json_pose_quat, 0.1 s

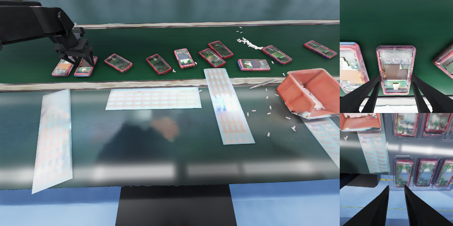R 293 -560 144, 3 0 -100, 12 -99 0, 32. L 675 391 13, 0 0 -100, 0 -100 0, 61. Base. Camera 220 27 384, 50 0 -87, 0 -100 0
{"right": {"position": [0.293, -0.560, 0.144], "rotation": [0.000, 0.998, 0.059, 0.015], "gripper": 0.032}, "left": {"position": [0.675, 0.391, 0.013], "rotation": [0.001, 1.000, 0.001, 0.001], "gripper": 0.061}, "base": [0.000, 0.000, 0.000]}

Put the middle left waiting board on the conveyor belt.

{"right": {"position": [0.283, -0.571, 0.142], "rotation": [0.003, 0.998, 0.055, 0.004]}, "left": {"rotation": [0.001, 1.000, 0.000, 0.001], "gripper": 0.021}}
